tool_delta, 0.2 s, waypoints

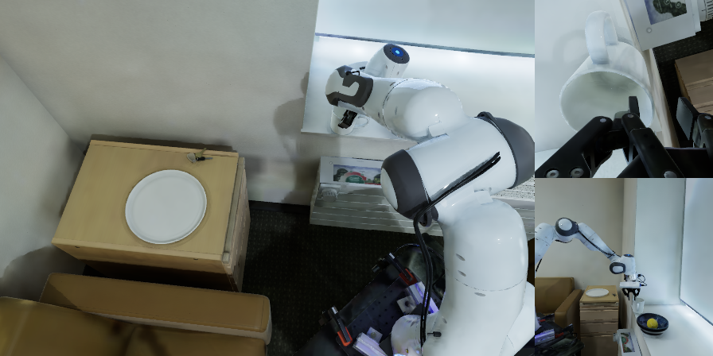R 242 979 708, -17 97 14, -45 5 -89, 37. Camera 1321, -1 89 45, 100 1 0

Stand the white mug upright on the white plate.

R498494514501497498501
